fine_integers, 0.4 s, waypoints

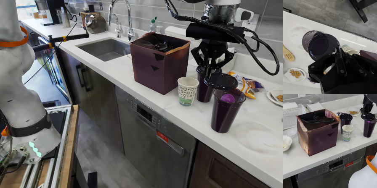R 624 -75 203, 0 1 -100, -70 71 0, 8. Camera 300 -537 478, 16 82 -55, 97 -22 -4
62424,-7455,20311,-11884,29064,80,836

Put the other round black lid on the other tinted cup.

64535,-10805,18111,-11946,29071,51,0
